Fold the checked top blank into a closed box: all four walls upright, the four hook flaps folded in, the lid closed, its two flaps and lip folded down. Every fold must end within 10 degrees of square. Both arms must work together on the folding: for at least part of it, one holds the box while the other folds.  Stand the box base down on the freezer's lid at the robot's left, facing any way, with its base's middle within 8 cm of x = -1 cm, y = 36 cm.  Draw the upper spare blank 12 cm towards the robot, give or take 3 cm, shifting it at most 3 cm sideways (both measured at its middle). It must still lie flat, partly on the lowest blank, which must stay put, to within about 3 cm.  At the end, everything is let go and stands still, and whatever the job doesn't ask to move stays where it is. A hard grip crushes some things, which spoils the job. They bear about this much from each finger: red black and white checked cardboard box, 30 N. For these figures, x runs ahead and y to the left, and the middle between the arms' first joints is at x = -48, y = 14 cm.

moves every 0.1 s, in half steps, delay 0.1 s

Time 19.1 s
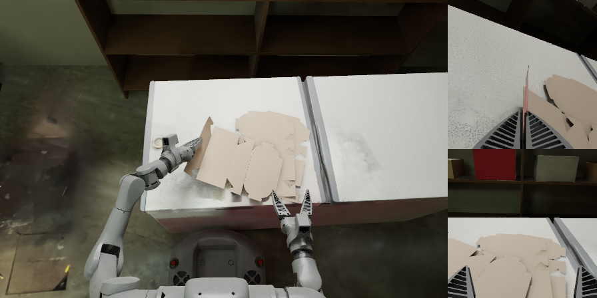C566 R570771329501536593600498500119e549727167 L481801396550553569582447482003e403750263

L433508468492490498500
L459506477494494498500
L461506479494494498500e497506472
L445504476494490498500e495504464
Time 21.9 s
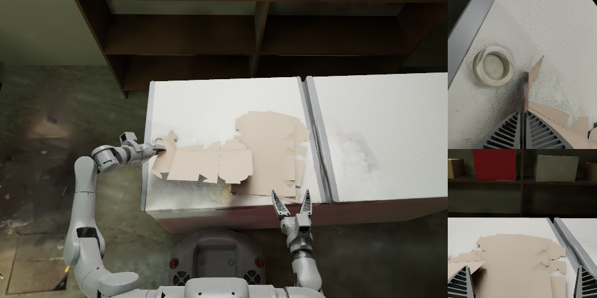C566 R570771329501536593600498500119e549727167 L441810388544578545573440533003e393734272

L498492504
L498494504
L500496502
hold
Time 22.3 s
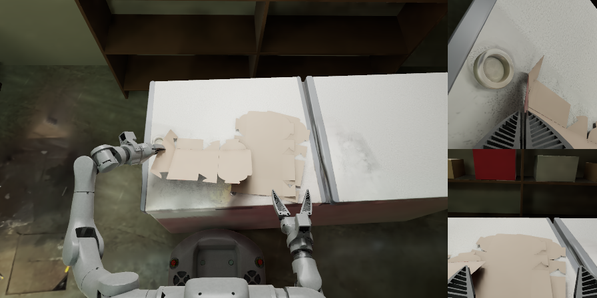C566 R570771329501536593600498500119e549728168 L441809388543578545573440533003e392734271

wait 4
R482508513500484500500 L498502492508506500500
R463518525500470500500 L498504486518512499500
R447524526500464500500 L493516472526510501500
R439526522498464500500 L495520464530508503500
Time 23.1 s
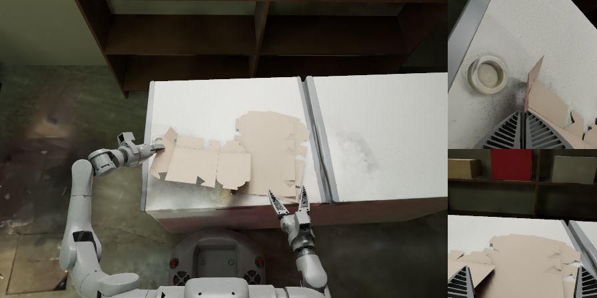C566 R565773331488536593599497514119e555733170 L440807389546572552574437523003e390734267

R432524508498470500500 L497528460524506503500e481514415
R430522496498478498500 L497528464520504503500
R430520490498480498500 L491524472520502503500
R458506495500488500500 L497520480510500502500
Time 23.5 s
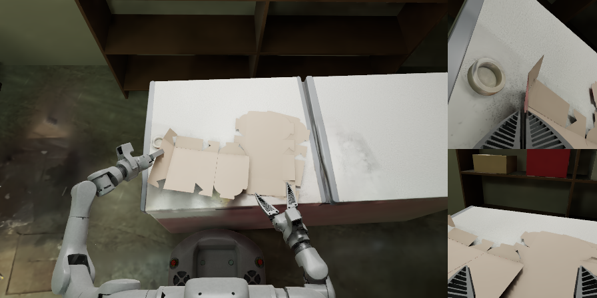C566 R552778332471538588595498533119e564738173 L440809385547562563576435507003e387737252

R458504493502490500500 L495520480512500502500
R440506486500488498500 L492514484520502503500
R431510480500488498500 L495522476520502503500
R458506487500492500500 L497516482512500502500
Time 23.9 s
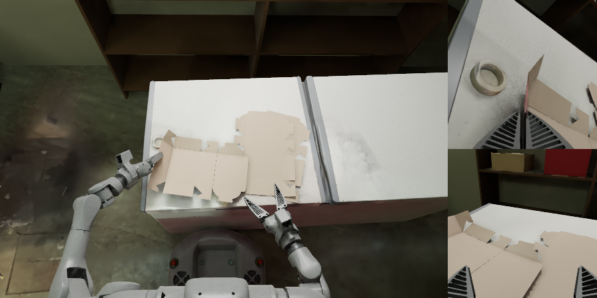C566 R541780329464538585591498540119e566737173 L438811382546554570577436498003e387739243

R460506487500492500500 L495510482512500500500
R441508482500490498500 L492500484518502501500
R433510478500488498500 L491504480520500501500
R460504485500492500500 L496506486512500500500
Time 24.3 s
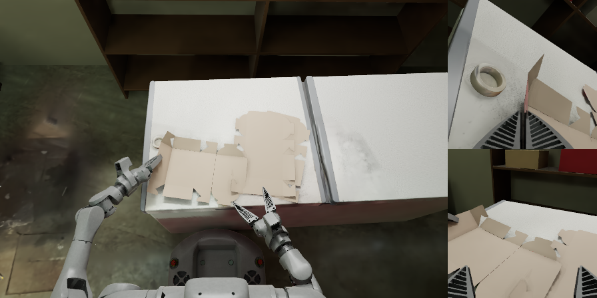C566 R530783326458539582589498546119e567736172 L437811380547545576578438490003e387740237

R460502487500494500500 L496500484512500498500
R441508482500492498500 L489488482520500499500
R433512478500488498500 L485490478522500497500
R460508487500492498500 L489500482512500498500
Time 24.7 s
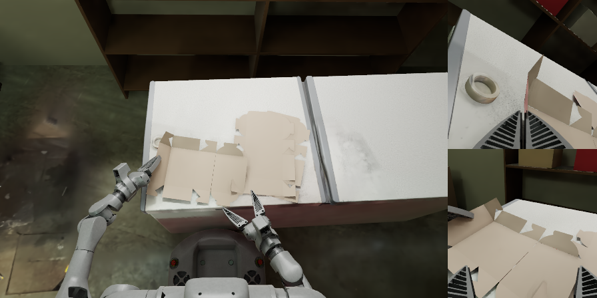C566 R519784322454540579586498551119e569735171 L437807377548534581577439480003e389741231

R462508489500494498500 L490498484510500498500
R443512482498492498500 L489490482518500497500
R435518478498490498500 L485490478522500497500
R464516487498492498500 L490500484512498500500
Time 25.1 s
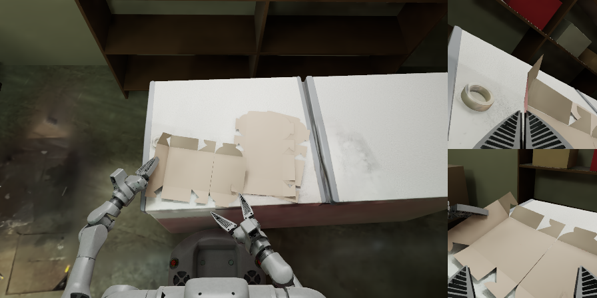C566 R508785318449540576582498557119e570735172 L435804375549522584575440472003e391743228

R464516487498492498500 L492502484512498498500
R445518480498490498500 L493494478518500497500
R437520478496490498500 L491494476520500497500
R466516487498494496500 L494500484512500498500
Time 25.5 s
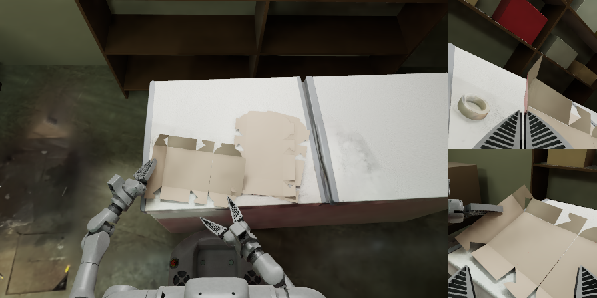C566 R497787314444541572578498562119e571737173 L434801371549511586574443465003e393746225

R466516489498494496500 L496502486512500498500
R445520482498492498500 L495492482518500497500
R437520480498490498500 L493492478520498497500
R464516489498494498500 L496498488512498498500
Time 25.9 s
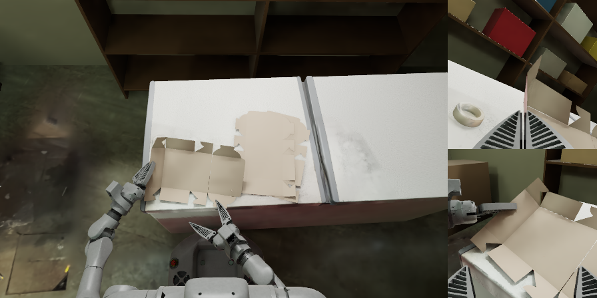C566 R486790311440542568575498567119e571740175 L432799368550499587573446458003e397749225

R464516493498494496500 L500504496
R446520486498490496500 L502504498
R438522488498490498500 L502506498
R464516495498494498500 L502506498
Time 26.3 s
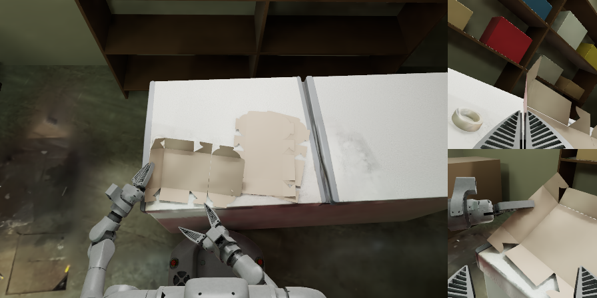C566 R476792307436543564570498571119e569744178 L432799367549496587573447456003e398751225

R464516499498494498500 L502512506490502502500
R444522496498490498500 L502518514478502505500
R434524498498488498500 L503518518474504505500
R462516503500494498500 L502512508484504502500
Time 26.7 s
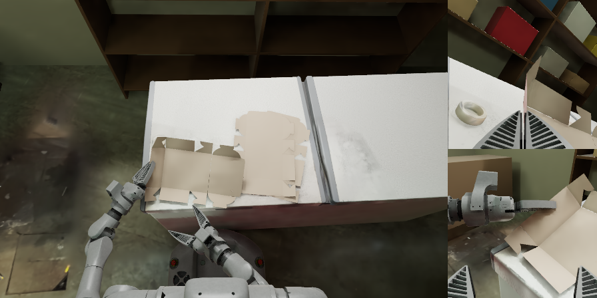C566 R465795306432544559565499576119e566748183 L433801369550505587573444461003e396749225

R462516507500494498500 L502514508484502502500e488488500
R442522506498492496500 L500520514476502505500e484484502
R434524510498490496500 L502522514474502505500
R462516511498494498500 L502512508484502502500
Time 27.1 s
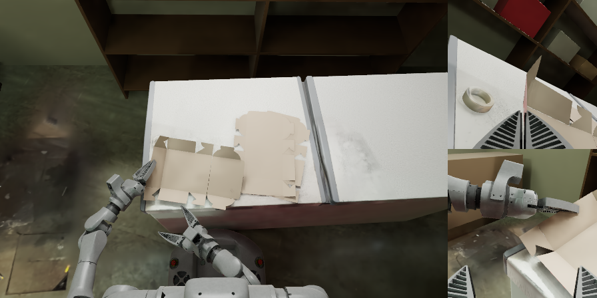C566 R454799306430545555561499579119e561754189 L433805372551519584574441468003e392745226

R462518515498494498500 L502512508484502502500
R444524512498490498500 L500520512478502505500
R440524516498490498500 L500518514478504505500
R462516515 L500508512486502502500
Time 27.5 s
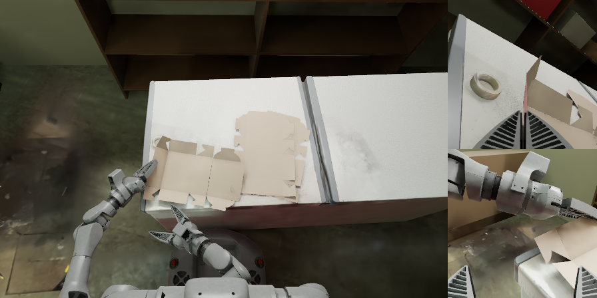C566 R443802307427546550556500583119e556759196 L433809373551531580575439476003e389742229

R468512513500496498500 L500510508488502502500
R466516509498494498500 L502514504486502502500
R470516509 L500512506488502504500
R476510507500496498500 L500510506490502502500
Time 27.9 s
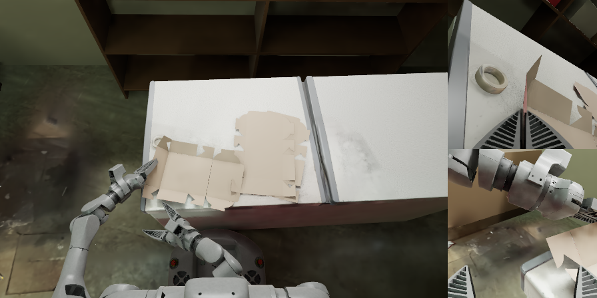C566 R436805309425547547553500585119e551761202 L433811375552540576576438481003e387740233

R478510503 L500508504492500502500
R484508504498498500500 L498508502494500502500
R488506504498498500500 L502506502494500500500
R488504504 L500506502
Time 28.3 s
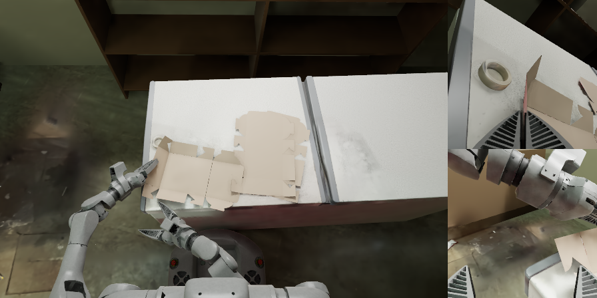C566 R432806310424547545551500586119e549762205 L433813376551544574577438483003e387739236

R488506502500498498500 L498506502496500500500
R488506500 L498508500494500502500
R490506502498498500500 L498506500
R494506502
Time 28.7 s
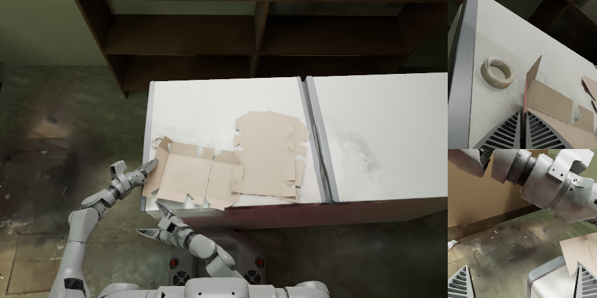C566 R430807310424547544550500587119e547763207 L433814376551546573577438485003e387739237

R498504502
hold
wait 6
R474516503
R448530508
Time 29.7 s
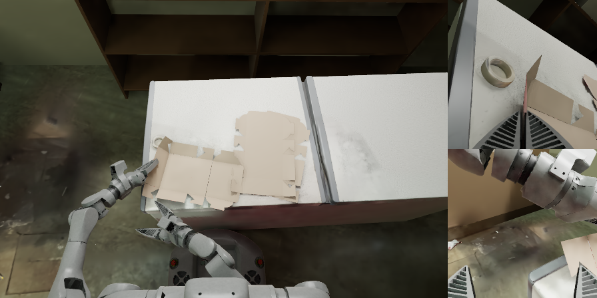C566 R429809311424548543549500587119e546763209 L433814376551547572577438486003e386738237

R446518510502502500500
R445510520
R439518526
R449512524
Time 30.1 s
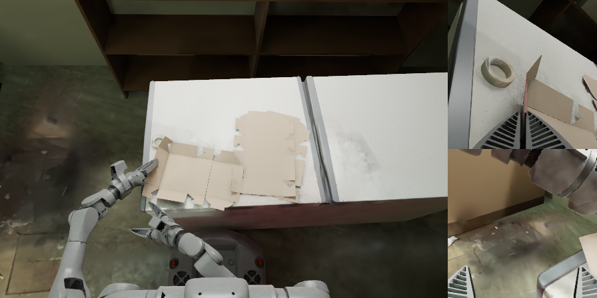C566 R419816313425550543550501586119e540763213 L433814376551547572577438486003e386738237

R491484532
R525462543
R533466541
R537478541
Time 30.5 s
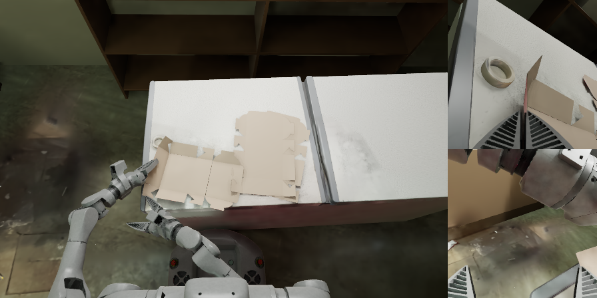C566 R418814319424548543550501587118e537764218 L433814376551547572577438486003e386738237

R541478545
R531484543
R519492539
R511496524
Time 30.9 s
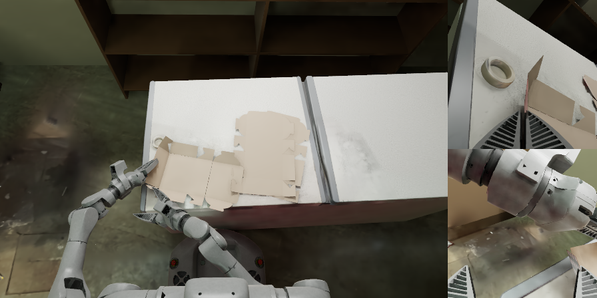C566 R425810327424548544550500587118e539765221 L433814376551547572577438486003e386738237

R504500508
R503502468500494504500
R506502438502488506500
R504500436504488506500
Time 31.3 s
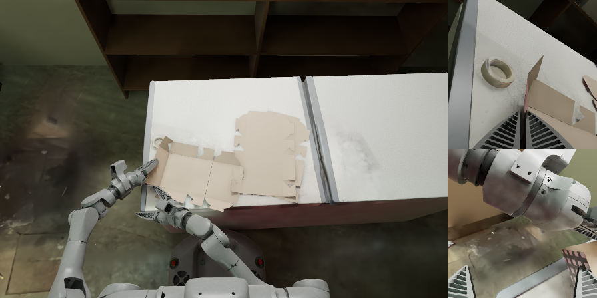C566 R426810326423547542548501588118e541766222 L433814376551547572577438486003e386738237

R520500441504488508500
R534500439504484510500
R539504449504486506500
R545508457504486506500
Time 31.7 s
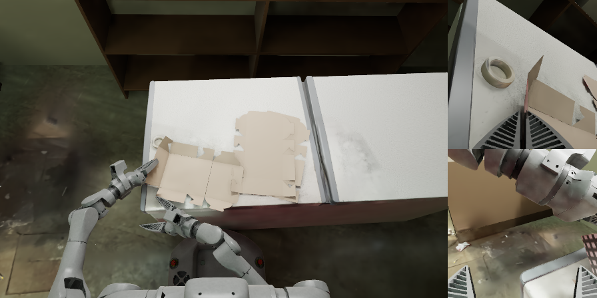C566 R431811315417543535540501592118e551767216 L433814376551547572577438486003e386738237

R555510462504486508500
R551514468504486506500
R549518475504486506500
R556522484504486508500
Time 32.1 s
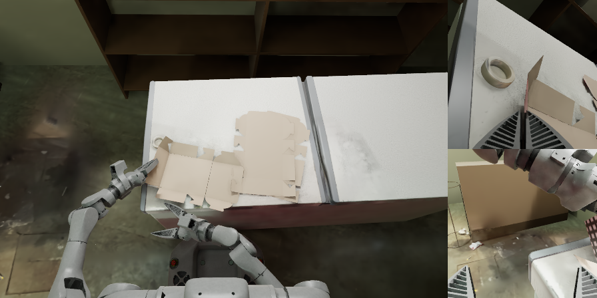C566 R442814309412539528531502595118e562767214 L433814376551547572577438486003e386738237

R552522486504488506500
R530512491504492504500
R522506493504494504500
R524506495504494504500
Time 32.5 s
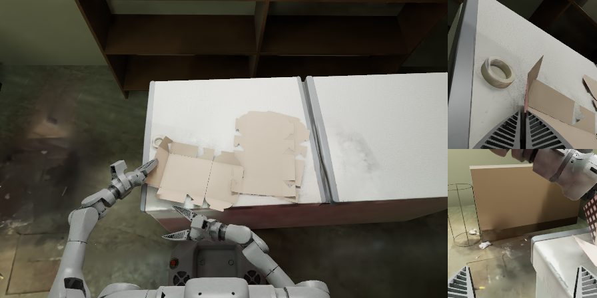C566 R451819307409536522525502597118e569767216 L433814376551547572577438486003e386738237

R526506497504492504500
R520504497504494504500
R516502500504496502500
R512498498
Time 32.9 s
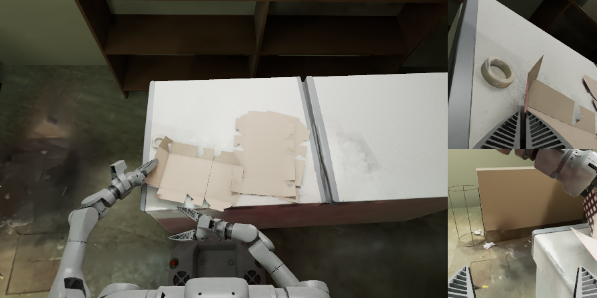C566 R456821306408534519521502598118e572767218 L433814376551547572577438486003e386738237

R510496500504496504500
R508498498504496504500
R510498500
R508496498502496502500
